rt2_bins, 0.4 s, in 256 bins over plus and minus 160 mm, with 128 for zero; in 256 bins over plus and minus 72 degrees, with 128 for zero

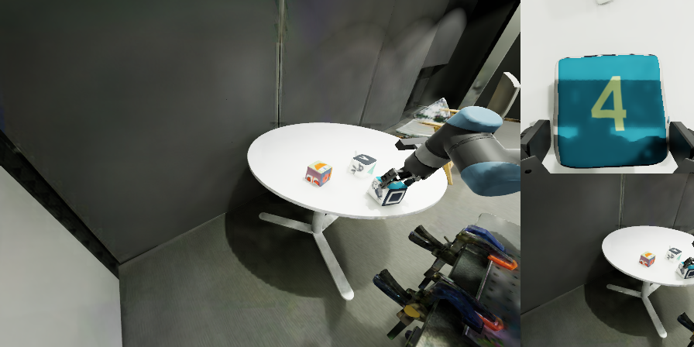R 411 -183 81, 32 -19 -93, -51 -86 0, 85. Camera 289 487 489, 68 -47 -56, -59 -80 -4

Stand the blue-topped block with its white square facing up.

0 133 125 114 128 128 128 90
